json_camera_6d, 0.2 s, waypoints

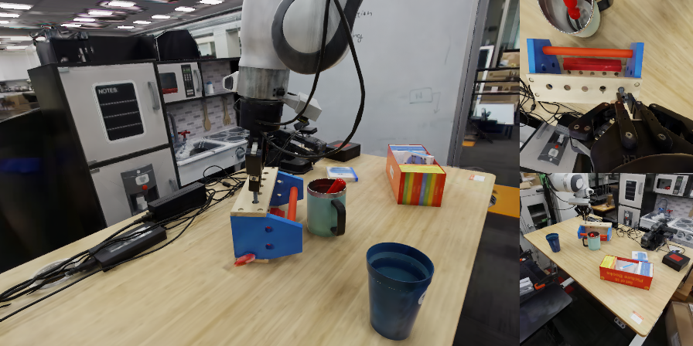R -9 21 563, -7 92 37, -13 36 -92, 17. Camera 386, -6 -93 -36
{"arm": {"position": [-0.009, 0.021, 0.563], "rotation": [0.989, 0.116, -0.097, -0.133, 0.362, -0.923], "gripper": 0.017}}

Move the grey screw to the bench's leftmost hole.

{"arm": {"position": [-0.008, 0.037, 0.569], "rotation": [0.988, 0.121, -0.095, -0.133, 0.361, -0.923], "gripper": 0.000}}
